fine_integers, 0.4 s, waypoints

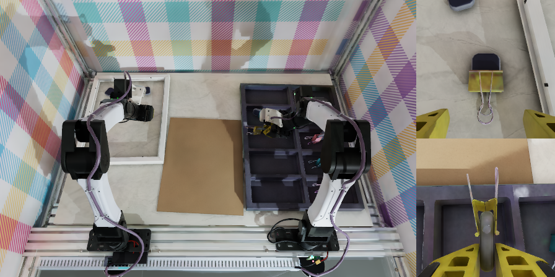R 388 -206 78, 16 63 -76, 99 -9 13, 10. L 479 283 72, 54 -11 -84, -16 -99 2, 60. Camera -167 10 960, 51 0 -86, 0 -100 -1
38789,-20623,7798,-19122,-18345,-8268,1014,47900,28293,7179,29380,-2292,8717,6040

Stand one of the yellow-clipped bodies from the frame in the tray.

37363,-24853,8868,-20216,-16637,-7066,28,48141,28523,7055,29564,-2146,8897,5972
